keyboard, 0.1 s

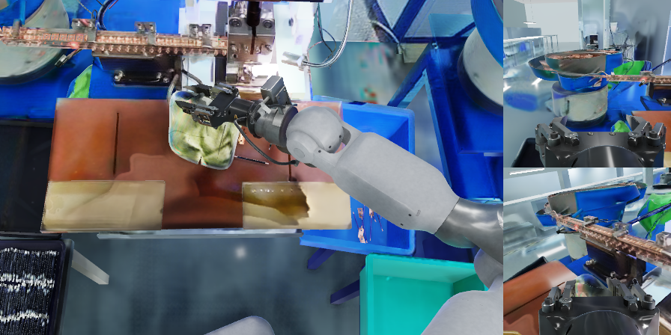R -84 780 489, -82 35 45, 52 15 84, 44. L -486 707 225, -6 26 96, 100 1 6, 88. Camera 866, 6 92 39, 100 -7 0

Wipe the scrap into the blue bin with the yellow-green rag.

R> d12 s6 q2 x7
